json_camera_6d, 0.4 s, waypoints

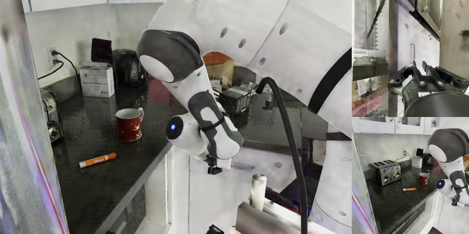R 181 165 1079, 55 39 74, -25 92 -30, 28. Camera 539, 0 -91 -42
{"arm": {"position": [0.181, 0.165, 1.079], "rotation": [0.797, 0.019, -0.604, -0.251, 0.920, -0.302], "gripper": 0.028}}

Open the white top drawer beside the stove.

{"arm": {"position": [0.195, 0.173, 1.082], "rotation": [0.789, 0.023, -0.614, -0.249, 0.926, -0.284], "gripper": 0.028}}
